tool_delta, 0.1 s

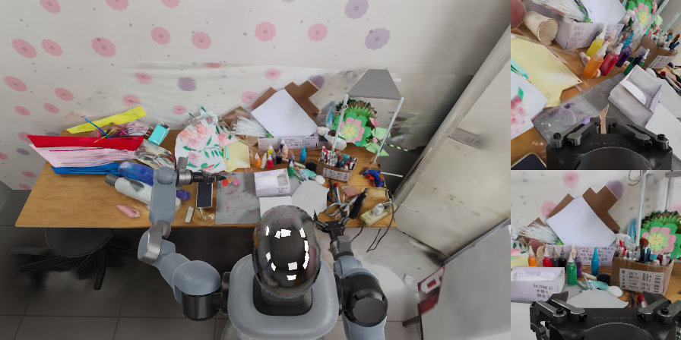R 275 1192 611, -10 25 96, 99 -4 11, 103. L -186 1261 820, 80 52 31, 56 -46 -69, 9. Camera 1341, -2 82 57, 100 3 0

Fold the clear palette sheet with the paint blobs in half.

L499480498501500497491
